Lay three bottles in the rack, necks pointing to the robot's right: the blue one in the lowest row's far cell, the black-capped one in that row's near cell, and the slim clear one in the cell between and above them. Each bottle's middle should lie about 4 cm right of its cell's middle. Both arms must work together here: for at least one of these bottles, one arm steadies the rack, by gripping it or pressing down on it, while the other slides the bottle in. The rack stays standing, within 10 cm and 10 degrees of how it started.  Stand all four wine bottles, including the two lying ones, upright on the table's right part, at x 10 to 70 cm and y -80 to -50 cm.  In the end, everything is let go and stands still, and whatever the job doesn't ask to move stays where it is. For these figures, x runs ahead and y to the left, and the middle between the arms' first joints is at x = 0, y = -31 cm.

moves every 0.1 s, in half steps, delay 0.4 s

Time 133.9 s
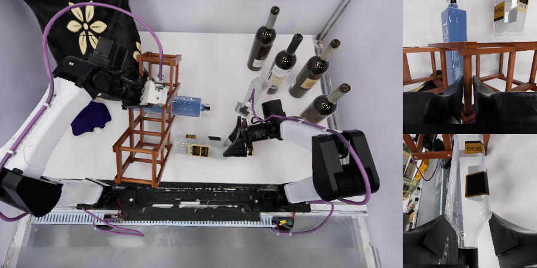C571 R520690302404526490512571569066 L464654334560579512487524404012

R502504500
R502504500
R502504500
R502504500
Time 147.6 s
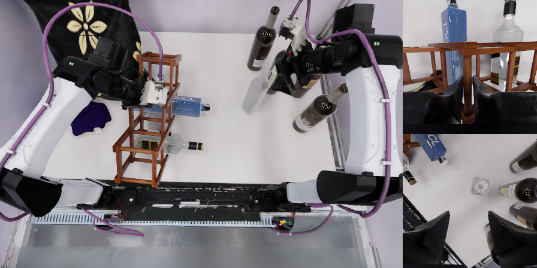C571 R557637341449575543567502575067 L464654334560579512487524404012

R496506515
R496508515
R496506515
R498506514
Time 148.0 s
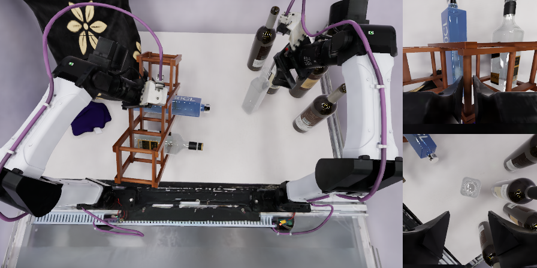C571 R559639345453578541567501574067 L464654334560579512487524404012

R500506512
R501504508
hold
hold
hold
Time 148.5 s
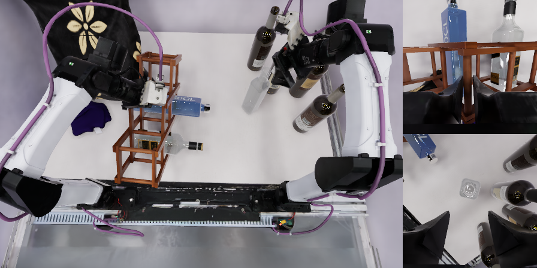C571 R559640347453578541566500575067 L464654334560579512487524404012

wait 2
R486516518504502499500
R473532540508504499500
R462554546504504499500
R459572542498506500500
R468568535496508501500
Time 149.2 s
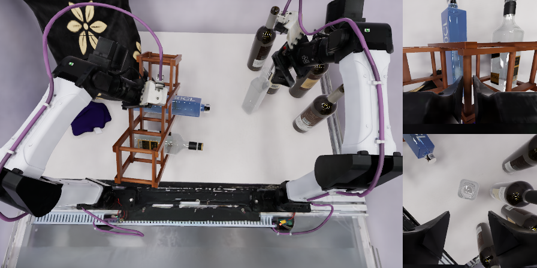C571 R559640348453578541566500575067 L464654334560579512487524404012

R474564528494508501500
R482550517494506503500
R487538506494504503500
R494528501494504503500
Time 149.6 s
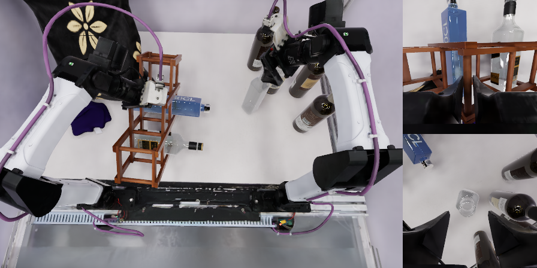C571 R552646353453577542564497577067 L464654334560579512487524404012

R497522496494504503500
R499518496494504503500
R499520494492504503500
R499518492492504503500
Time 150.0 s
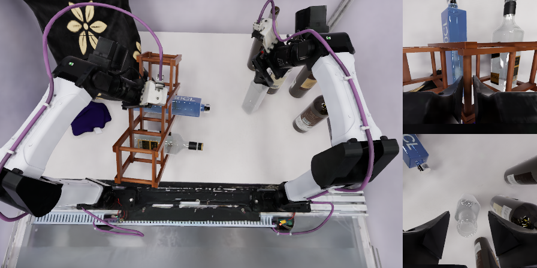C571 R549652356453578542564497577067 L464654334560579512487524404012

R499518492492504503500
R499516492492504501500
R499510494
hold
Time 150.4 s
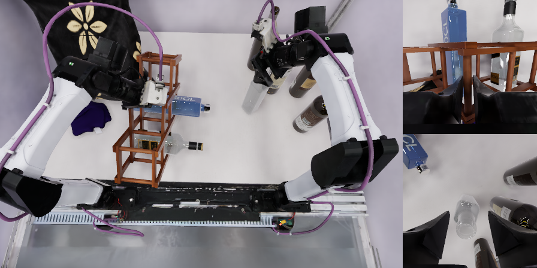C571 R549653356453577543564497577067 L464654334560579512487524404012

hold
hold
R500500500500500500460
R500500500500498500460
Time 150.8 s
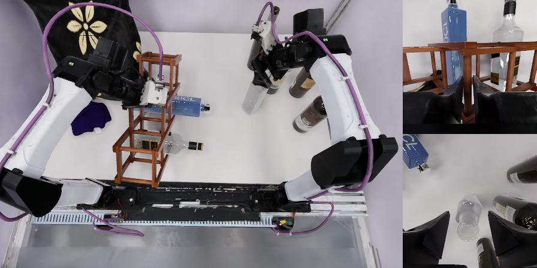C571 R549654355453578541566499576067 L464654334560579512487524404012

R502500500500500500460
R500500500500500500471
R500500500500498500472
R500502498498498500473
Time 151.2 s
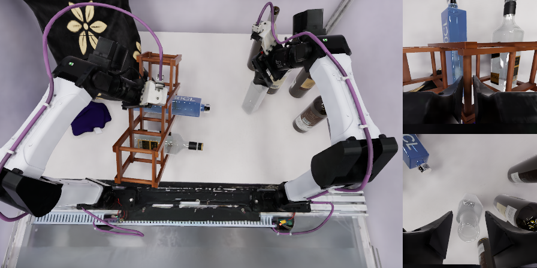C571 R549655355453578541566500575043 L464654334560579512487524404012

R500502498500498500473
R500482488494500501490
R501464478488502502490
R501436476489506508490
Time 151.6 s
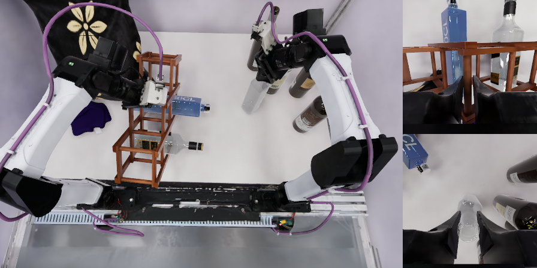C571 R549655355453578541566499575028 L464654334560579512487524404012

R499410476494510513490
R498394474497524525490
R496388472497536537490
R500396468494546547490
R503396461497550555490
R501394451500552559490
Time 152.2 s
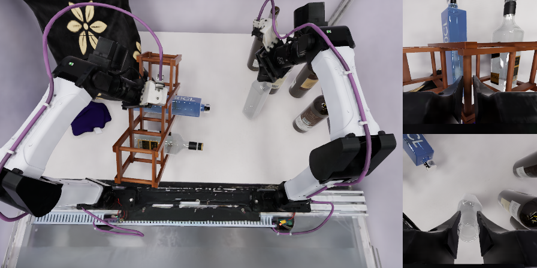C571 R549651352454581536568506573028 L464654334560579512487524404012

R496398444502550560490
R490412441500548561490
R487426447498548563490
R487440451496546563490
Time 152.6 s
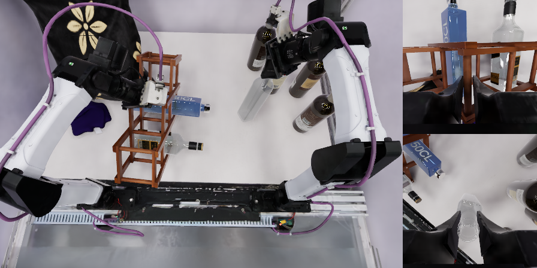C571 R551645349451578539580523555028 L464654334560579512487524404012

R488446453497546565490
R486448456499544565490
R482450456501542566490
R478456459501540568490
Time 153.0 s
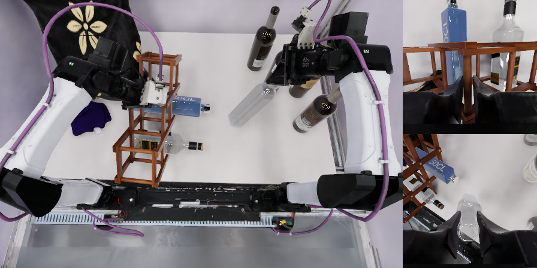C571 R552641339447571547585544529028 L464654334560579512487524404012

R475460461502538570490
R473470463502534570490
R473474465504532572490
R471482468504528572490
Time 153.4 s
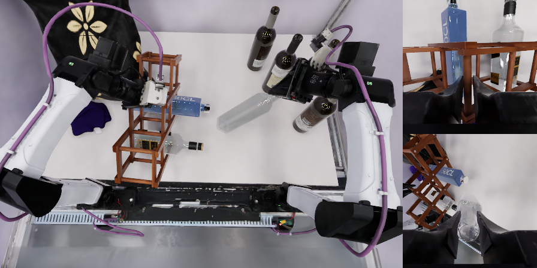C571 R553644330446564555577564501028 L464654334560579512487524404012

R472484470504526572490
R468490476504520572490
R469496478504516572490
R468502486501508566490
